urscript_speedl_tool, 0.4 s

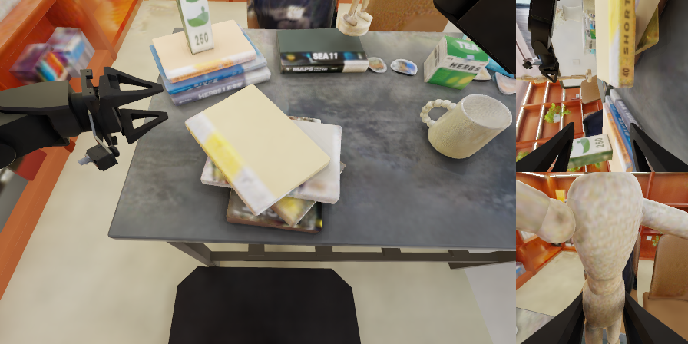R 226 137 571, -19 9 98, 98 0 20, 36. L -166 284 281, 90 21 39, -19 98 -8, 56. Base. Camera 387, 0 88 47, 100 0 0

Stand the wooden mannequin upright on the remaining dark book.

speedl(in_tool([-0.009, -0.132, -0.008, 0.53, 0.00, -0.05]), a=5) # right
rq_move(255) # right
speedl(in_tool([0.000, 0.000, 0.000, 0.00, 0.00, 0.00]), a=5) # left
rq_move(114) # left
set_base([0.000, 0.000, 0.000])
